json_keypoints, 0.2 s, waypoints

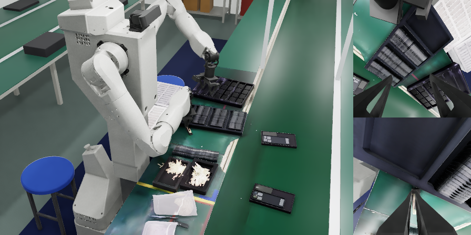R 247 239 29, 0 1 -100, 82 57 1, 9. L 316 406 191, -6 -7 -100, -77 64 0, 84. Camera 815 -1444 1299, -29 77 -56, 94 35 0
{"right": {"points": [246.4, 238.3, 149.5, 235.0, 230.9, 29.4, 258.5, 247.2, 29.6]}, "left": {"points": [322.1, 414.8, 310.3, 275.6, 439.9, 190.7, 355.4, 373.1, 190.9]}}

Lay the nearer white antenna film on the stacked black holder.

{"right": {"points": [247.0, 237.4, 145.8, 236.0, 231.0, 25.8, 256.8, 245.5, 25.8]}, "left": {"points": [322.2, 414.7, 310.3, 275.9, 439.8, 190.7, 355.4, 373.1, 190.9]}}
